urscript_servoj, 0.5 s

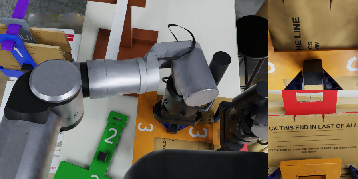R joints -48 -72 56 -123 -72 71 67, 279 -197 106, 0 9 -100, -100 8 1, 95. L joints -91 16 -77 -74 91 84 16, 294 -68 138, -14 0 -99, -6 -100 1, 26. Camera 121 38 891, 36 1 -93, 3 -100 0
servoj([-0.8394, -1.2503, 0.9853, -2.1418, -1.2593, 1.2415, 1.1609]) # right
rq_move(21) # right
servoj([-1.5849, 0.2879, -1.3391, -1.2972, 1.5939, 1.4658, 0.2739]) # left
rq_move(191) # left

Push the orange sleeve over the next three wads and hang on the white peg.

servoj([-0.8569, -1.2065, 0.9791, -2.1531, -1.2576, 1.2390, 1.1847]) # right
servoj([-1.5958, 0.2840, -1.3366, -1.2979, 1.6207, 1.4291, 0.2757]) # left
rq_move(234) # left
